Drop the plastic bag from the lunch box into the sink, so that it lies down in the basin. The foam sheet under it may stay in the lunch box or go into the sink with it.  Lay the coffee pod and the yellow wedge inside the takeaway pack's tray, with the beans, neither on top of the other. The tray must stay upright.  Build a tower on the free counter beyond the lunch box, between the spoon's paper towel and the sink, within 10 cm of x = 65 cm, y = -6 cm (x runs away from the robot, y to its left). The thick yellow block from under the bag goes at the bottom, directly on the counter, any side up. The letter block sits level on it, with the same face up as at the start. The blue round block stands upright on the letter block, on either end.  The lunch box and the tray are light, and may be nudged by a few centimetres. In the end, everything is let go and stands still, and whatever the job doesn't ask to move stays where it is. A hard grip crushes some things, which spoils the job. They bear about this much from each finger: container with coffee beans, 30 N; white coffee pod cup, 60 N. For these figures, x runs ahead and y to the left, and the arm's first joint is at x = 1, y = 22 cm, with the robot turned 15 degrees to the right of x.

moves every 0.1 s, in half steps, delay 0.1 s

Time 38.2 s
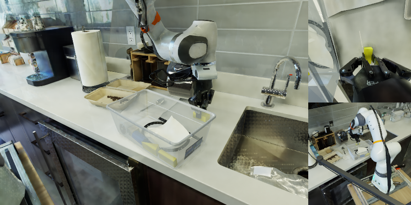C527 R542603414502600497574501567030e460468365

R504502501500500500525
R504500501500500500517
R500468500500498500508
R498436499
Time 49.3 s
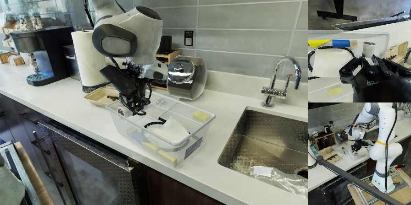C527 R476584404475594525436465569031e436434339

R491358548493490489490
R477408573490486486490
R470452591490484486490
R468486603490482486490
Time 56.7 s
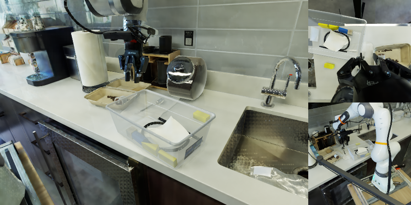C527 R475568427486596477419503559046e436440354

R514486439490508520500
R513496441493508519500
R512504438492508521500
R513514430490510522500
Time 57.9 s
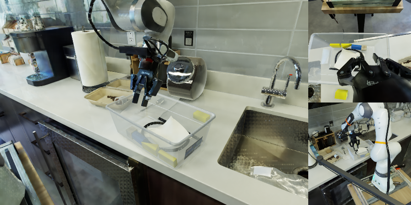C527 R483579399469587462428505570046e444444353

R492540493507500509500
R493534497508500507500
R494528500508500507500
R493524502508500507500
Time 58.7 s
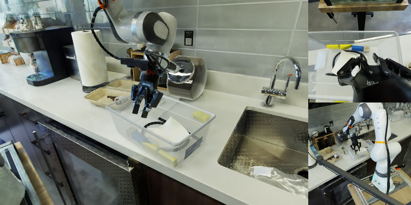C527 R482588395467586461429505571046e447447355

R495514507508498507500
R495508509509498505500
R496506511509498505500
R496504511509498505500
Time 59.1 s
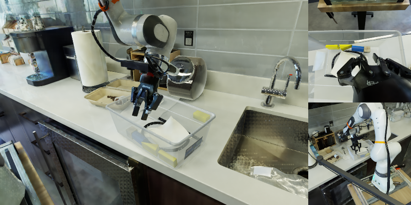C527 R482589394467586461429505571046e448448356

R497504509509498505500
R495504509509500505500
R495504507505500504500
R494502504
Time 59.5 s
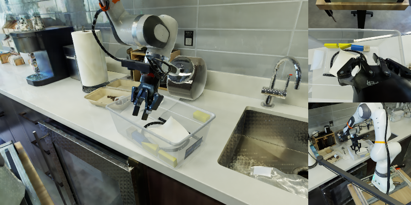C527 R482590395466586463429502570046e448448355

R495500502
R497500503
hold
hold
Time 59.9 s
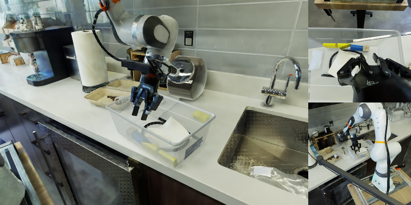C527 R482590395465586464429501570046e448448355

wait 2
R494512493500502500500
R488522487
R488522487
R486524486500504500500
R488522487
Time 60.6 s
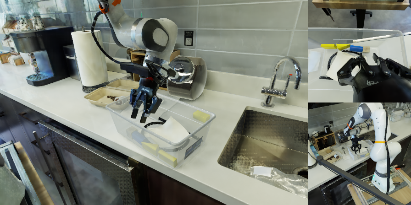C527 R481592394465586464429500570046e449448355

R488520487
R491516490
R492514493
R492514493
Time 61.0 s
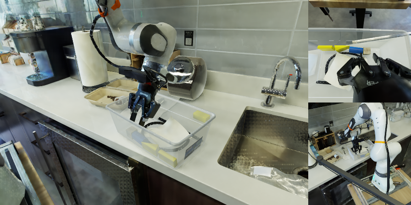C527 R479595392464586465430500571046e449449356

R492514493
R492514493
R493514495
R495510496
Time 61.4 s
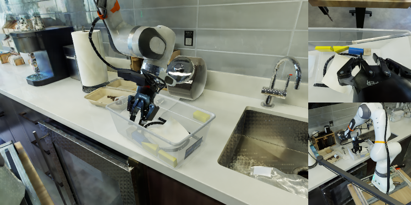C527 R478597391464586465430500571046e450449356

R498506499
hold
hold
hold
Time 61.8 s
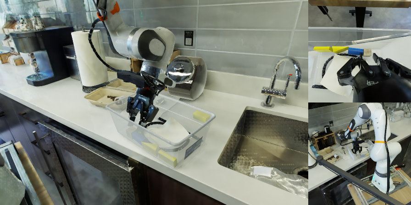C527 R478598391464586465430500571046e450449356

R500500500498504499460
R500500500498504499460
R500500500498502499460
R501500498498502499467
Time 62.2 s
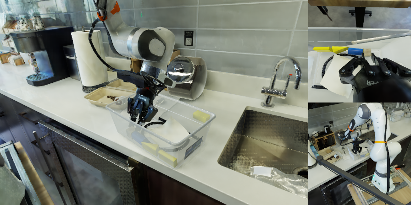C527 R477598391464586465430499571031e450449356

R501500498498502499471
R501500498498502499471
R501500498498502499471
hold
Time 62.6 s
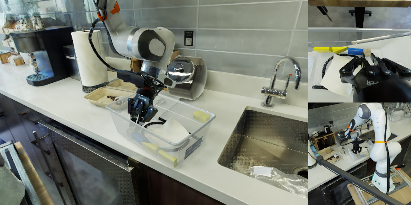C527 R477598391464586465430500572029e450449356

R499472504
R497442509500504500490
R501404513500520500490
R507370515500534500490
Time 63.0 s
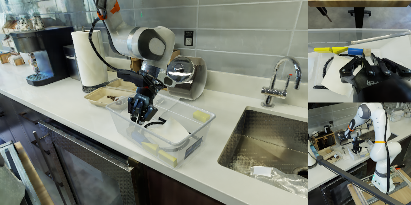C527 R477597392463586466432500574029e449448355

R515352512500544500490
R521350508500550500490
R528364506500552500490
R533382508500554500490
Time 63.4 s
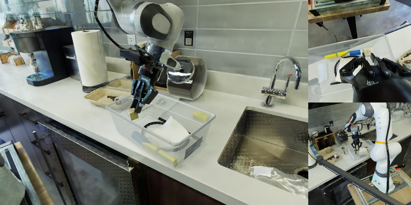C527 R480579394457587475450501587029e444442349

R543404512499554502490
R550420514499554502490
R563438519499554504490
R571450522499554504490
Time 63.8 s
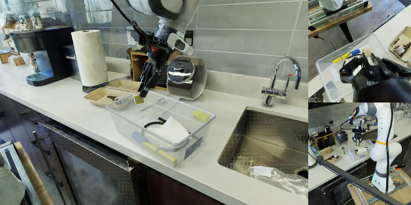C527 R487566396453587488477500597029e442438343

R580464526499554504490
R589478529499554504490
R568490523499538504490
R570496524498536506490
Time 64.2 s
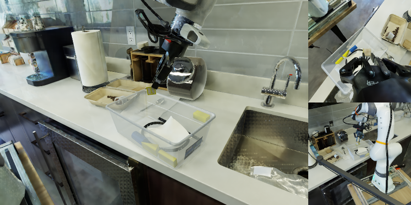C527 R499561399452588503505500600029e445439342

R575498528498540506490
R563496526498532506490
R571496527500534504490
R579496527500538504490
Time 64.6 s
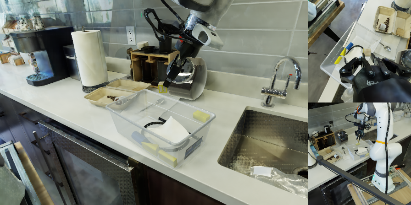C527 R508561402453587512524500597029e450442343

R566494524500532504490
R576496526499536502490
R583496529499540502490
R569496526499532502490
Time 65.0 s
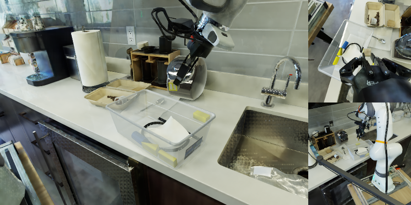C527 R518561404455587520542500591029e454445344

R579504527500536500490
R587510530500540500490
R575510528500534500490
R576526526500532500490
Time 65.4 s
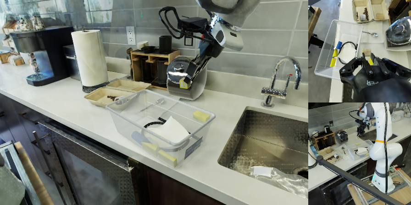C527 R528562407460587528559501581029e458449345

R578540527500532500490
R576546526502530501490
R563564521502522501490
R551578517500514500490
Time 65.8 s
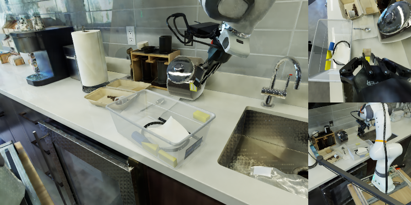C527 R537567410464587535571501571029e462454346

R541580515500508500490
R532578516
R528568517
R524556515
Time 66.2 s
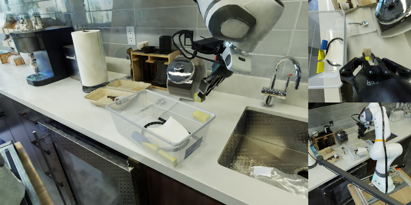C527 R541579410466587535574502567029e467461349

R522546515
R520532514
R516524514505498498490
R514520514505498498490
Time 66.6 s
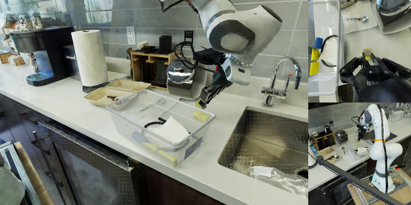C527 R543587411466587535575503566029e470466351

R512518513505496498490
R511516511505496498490
R511516511506496496490
R511516511506496496490
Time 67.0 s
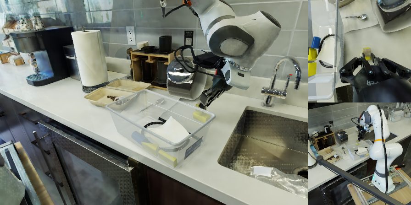C527 R543590411466587535575503566029e471468351

R511514511508496496490
R509508510507496498490
R511504511507496498490
R511500511505494498490
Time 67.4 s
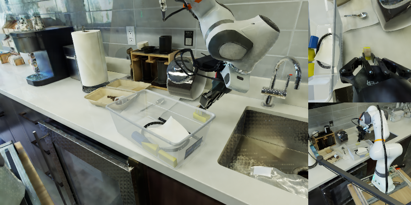C527 R543592411466587535576503565029e471470351

R511496511505494498490
R509496510505494498490
R507496509505494498490
R506498507505496498490
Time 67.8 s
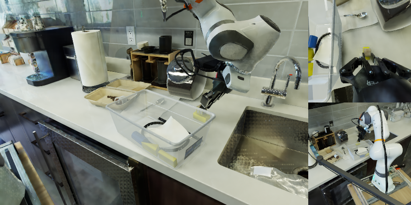C527 R544592412466587535575502566029e472470351

R503500503
hold
hold
hold
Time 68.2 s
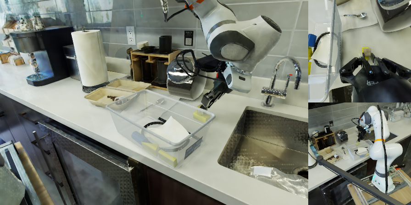C527 R544592412467587536574501567029e472471351

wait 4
R497506497
R495510496502498501490
R495510496
R498510495
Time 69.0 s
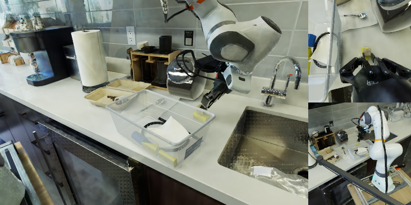C527 R544592412466587537574500567029e472471351

R498506495
R499504497
R498500499500500500521
R500500500500500500521
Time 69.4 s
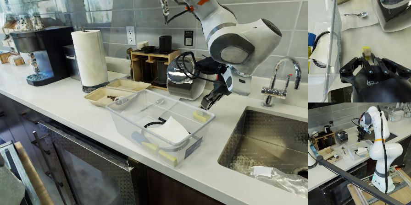C527 R544593412466586537574500568029e472471351

R501498498500500500521
R501498498500500500513
R507470488498498499500
R513440477499494497500
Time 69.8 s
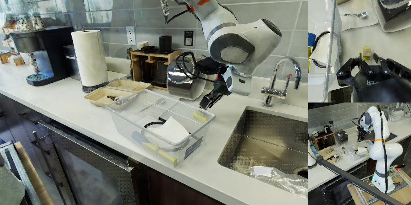C527 R544593412466586537574500568050e472471351

R500406472500478496500
R481378465496464492500
R457376461495452492500
R438386460493448489500
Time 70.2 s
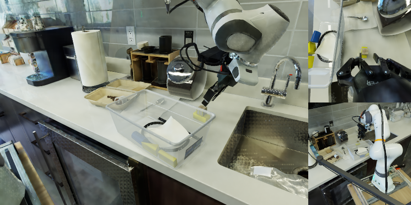C527 R546583411466587536567496574050e471467349

R421412455492444488526
R406434448491444490526
R397452445489442489522
R393464439492444488513
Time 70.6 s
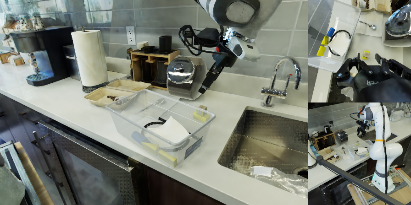C527 R539570408463589526545492589067e465458347

R387474437492444488500
R386480434492444486500
R388486435493444485500
R387488437494444483500
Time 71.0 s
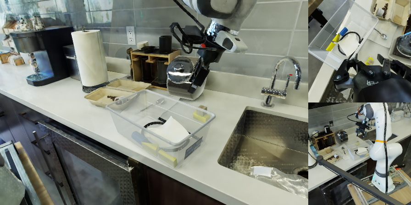C527 R526568403462591514518492598076e457449346

R387488437496444483500
R389488437496444483500
R391494436496444482500
R391498436496444482500
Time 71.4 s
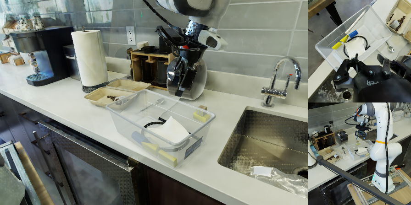C527 R513568398466594503490493599076e448441343

R396512436496444482500
R398522436496444482500
R423518448497458486500
R435534452498464489500
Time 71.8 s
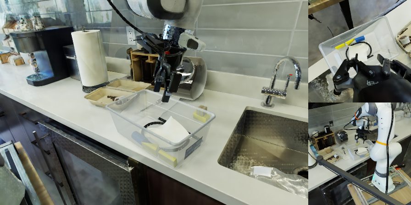C527 R500571392472596494464495593076e440436340

R446548456498466489500
R451558458498466489500
R461544466497474490500
R468542471499478491500
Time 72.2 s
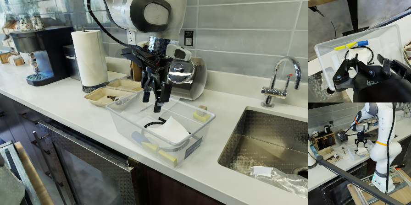C527 R492578388477597491450497587076e438434340

R479540477498482493500
R482542479498484493500
R484540479498484495500
R487536482498486495500
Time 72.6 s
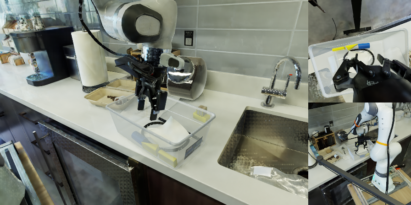C527 R489583386480597490445497583076e438435341

R488530485498488495500
R490524486498490495500
R490522486498490495500
R490520486498490495500
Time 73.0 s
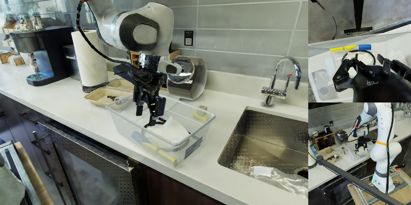C527 R488588385481598489441498581076e440436342

R490520488498490495500
R492516488497492497500
R493510489497492497500
R495506490497494497500
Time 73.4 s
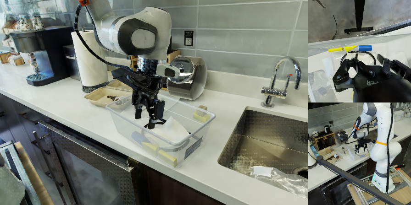C527 R487591385482598488439498580076e440437343

R497502490497494497500
R497502490497494497500
R497502490497494497500
R497502490
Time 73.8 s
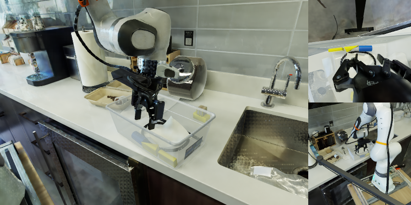C527 R487591384482598488438499578076e440437344

R498500493
R500498494
R501496496
R501496498
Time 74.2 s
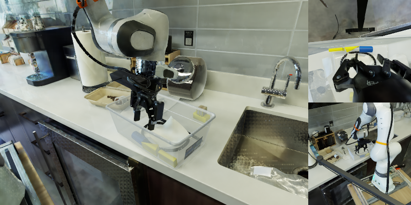C527 R486592384483598486436500577076e440437344

hold
hold
hold
hold
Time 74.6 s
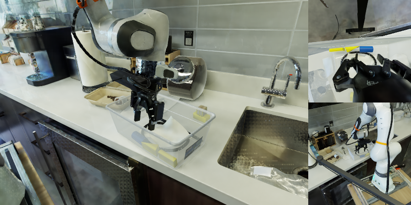C527 R487592383484598486437500577076e440437344

hold
hold
hold
hold
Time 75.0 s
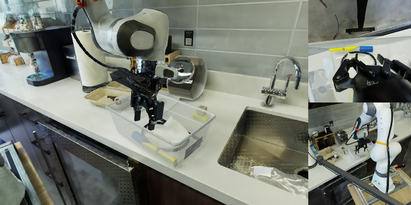C527 R487592384484598486437500578076e440437344

hold
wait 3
R498514499
R496526500
R496538500500498500500
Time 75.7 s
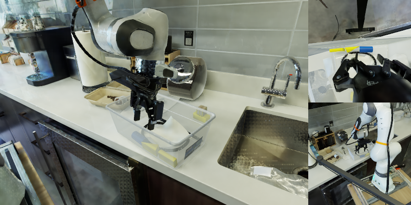C527 R486591383484598486437500578076e440437344

R497546503
R498546506
R499544504
R497540501
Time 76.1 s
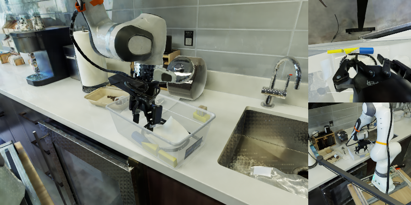C527 R485595383484598486437501577076e441438345

R498536499
R498530499
R498528499
R497528497
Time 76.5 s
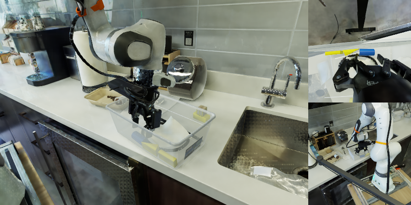C527 R484598382484598486437501577076e442439347

R498524499
R500522500
R501518503
R503516503
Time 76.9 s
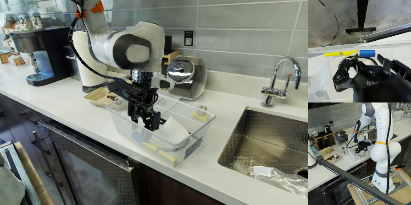C527 R484599381484598486437501577076e443440347

R503516503
R503516503
R503514503
R503512503
R504506506
